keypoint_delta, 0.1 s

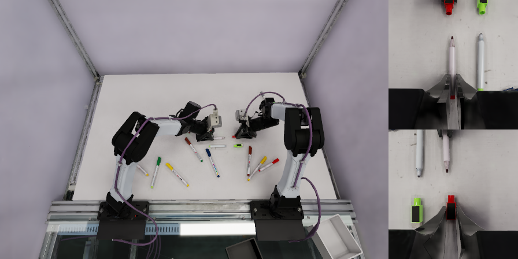R 189 940 511, -83 56 -1, 0 2 100, 13. L 69 941 502, 82 57 2, 4 -2 -100, 8. Camera 960, -1 87 50, 100 2 0

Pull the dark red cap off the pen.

R502506495499497512499496487 L502502506501497502502496487
